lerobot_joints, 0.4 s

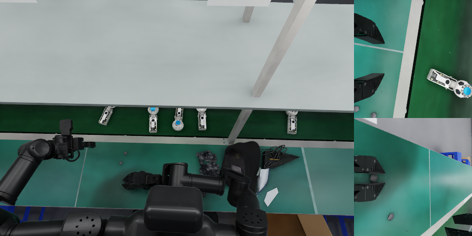R joints -37 -15 81 -109 -35 45 5, 219 258 19, -1 77 -64, 100 1 -1, 18. L joints -80 97 -86 -107 126 55 39, 377 474 103, 25 5 -97, 17 -98 0, 66. Camera 38 -19 1224, 42 2 -91, 5 -100 0
{"right_j1.pos": -37.4, "right_j2.pos": -15.3, "right_j3.pos": 81.3, "right_j4.pos": -109.3, "right_j5.pos": -34.6, "right_j6.pos": 45.1, "right_j7.pos": 5.3, "right_grip.pos": 17, "left_j1.pos": -80.0, "left_j2.pos": 96.6, "left_j3.pos": -86.2, "left_j4.pos": -106.9, "left_j5.pos": 126.3, "left_j6.pos": 55.3, "left_j7.pos": 39.4, "left_grip.pos": 61}

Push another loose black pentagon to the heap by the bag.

{"right_j1.pos": -43.0, "right_j2.pos": -21.6, "right_j3.pos": 79.4, "right_j4.pos": -116.9, "right_j5.pos": -39.4, "right_j6.pos": 55.5, "right_j7.pos": 8.3, "right_grip.pos": 3, "left_j1.pos": -80.0, "left_j2.pos": 96.6, "left_j3.pos": -86.2, "left_j4.pos": -106.9, "left_j5.pos": 126.3, "left_j6.pos": 55.3, "left_j7.pos": 39.4, "left_grip.pos": 61}
